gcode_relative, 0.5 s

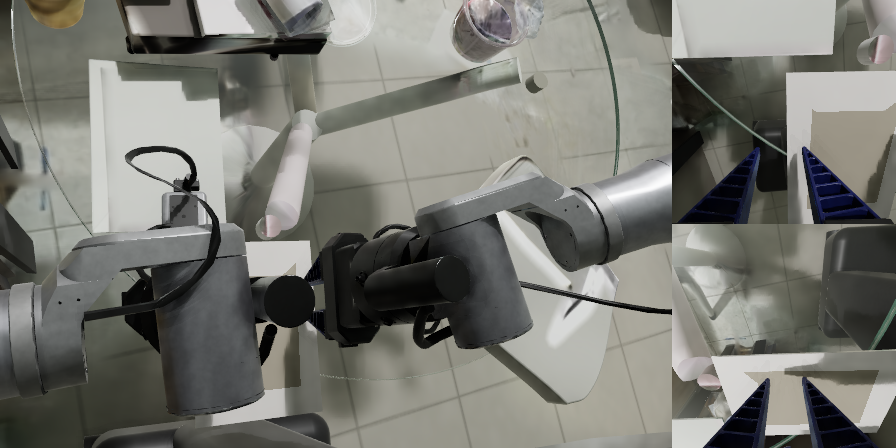R 198 -39 30, 1 11 -99, -100 0 -1, 34. L 200 108 33, 15 -8 -99, 1 -100 8, 44. Camera 147 195 720, 19 -37 -91, -8 -93 36

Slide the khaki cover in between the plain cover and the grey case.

T1 G91 G1 X-19.7 Y-12.5 Z-1.3 A0.1 B-0.1 C0.0 S34.5
T2 G91 G1 X-17.2 Y-12.2 Z-2.0 A0.0 B0.0 C0.0 S43.0
